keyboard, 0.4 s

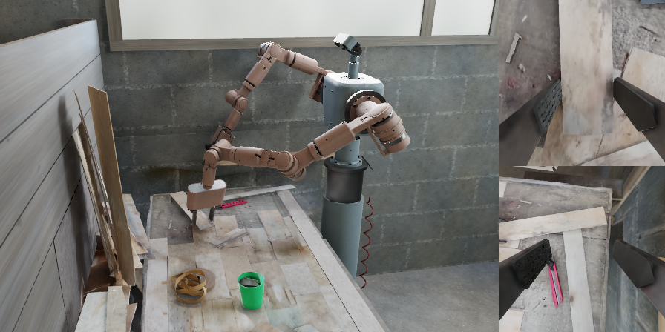R -190 703 1920, -49 86 -14, -28 0 96, 82. L -190 833 1647, -16 93 32, 90 1 44, 65. Camera 870, 0 34 94, 100 0 0

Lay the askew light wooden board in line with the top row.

R> s1 L> a2 f14 s1 i1 x11
